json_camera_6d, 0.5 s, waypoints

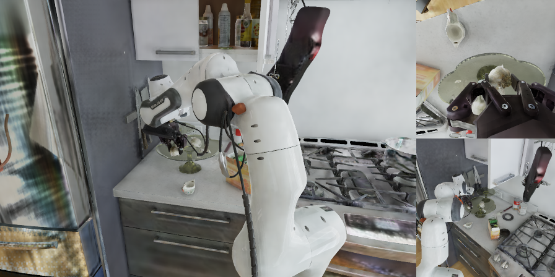R -142 54 1181, 12 81 58, -89 -18 43, 49. Camera 631, 0 -93 -38
{"arm": {"position": [-0.142, 0.054, 1.181], "rotation": [-0.448, 0.561, -0.696, -0.886, -0.179, 0.427], "gripper": 0.049}}

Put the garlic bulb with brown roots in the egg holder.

{"arm": {"position": [-0.139, 0.053, 1.175], "rotation": [-0.450, 0.559, -0.696, -0.885, -0.177, 0.430], "gripper": 0.009}}
